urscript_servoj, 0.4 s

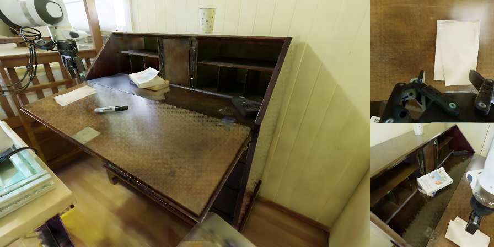R joints 3 -2 23 -153 -8 154 37, 388 186 64, 6 -3 -100, 5 100 -2, 88. Camera -9 -693 285, 72 50 -47, 57 -82 1
servoj([0.0578, -0.0282, 0.3967, -2.6624, -0.1376, 2.6848, 0.6430])
rq_move(0)

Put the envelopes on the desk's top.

servoj([0.0737, 0.0406, 0.4542, -2.6903, -0.2019, 2.7929, 0.7815])
